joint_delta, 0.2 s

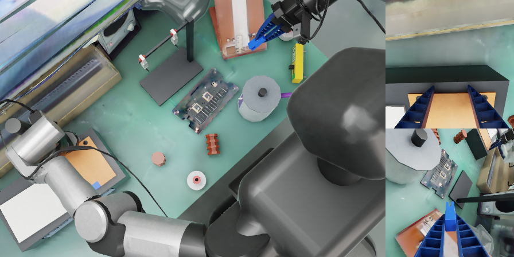R joints -8 -70 15 -91 -119 61 121, 342 -259 187, 19 74 -65, 61 43 67, 16. L joints -57 47 -36 -38 64 73 100, 494 395 105, 12 -1 -99, -9 -100 0, 56. Camera 124 212 1202, 14 -13 -98, -67 -74 0

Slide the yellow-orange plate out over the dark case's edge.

R500500500500500500500484 L522513501463501500479501
